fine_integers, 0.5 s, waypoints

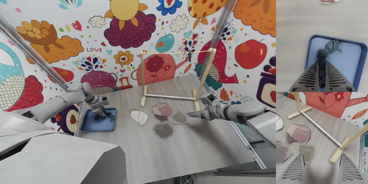R 441 -151 142, 47 31 -83, 70 -70 14, 119. L 352 501 34, 2 0 -100, -93 -37 -1, 18. Base. Head 15 54. Camera 52 41 819, 55 24 -80, 22 -97 -14
44139,-15148,14212,-26638,-11799,-8858,11882,35189,50100,3408,-25950,17520,-177,1836,0,0,0,2573,9475

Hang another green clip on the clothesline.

44151,-15175,14205,-26704,-11598,-9010,11882,35189,50100,6208,-26001,17483,-236,0,-21,32,4,2570,9463
